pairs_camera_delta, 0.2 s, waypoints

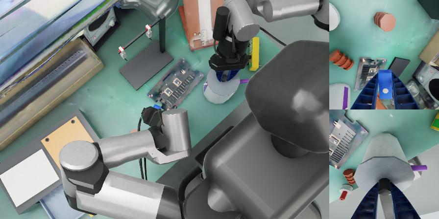R 209 -106 1082, 2 48 87, 100 -8 2, 22. L -38 21 1055, -26 -16 95, -88 -37 -30, 24. Camera 1202, 0 -19 -98

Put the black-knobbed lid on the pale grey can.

R: position x=+2 y=+3 z=+6 rotation rx=-0.4 ry=+0.4 rz=+0.2 grip=-22 | L: position x=+0 y=+0 z=+0 rotation rx=+0.1 ry=-0.1 rz=+0.0 grip=-24
